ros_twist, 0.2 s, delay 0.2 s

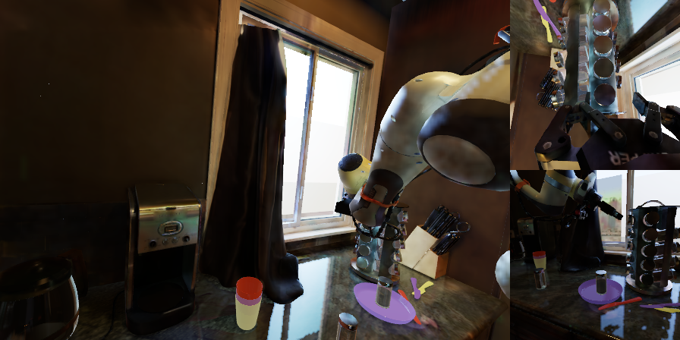R 529 -247 307, 28 -78 -55, 95 32 2, 74. Camera 38 563 501, 87 -49 -8, -48 -87 9

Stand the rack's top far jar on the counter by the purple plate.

twist: {linear: {x: 0.009, y: -0.036, z: -0.010}, angular: {x: 0.00, y: 0.02, z: -0.02}}
gripper: {position: 0.074}
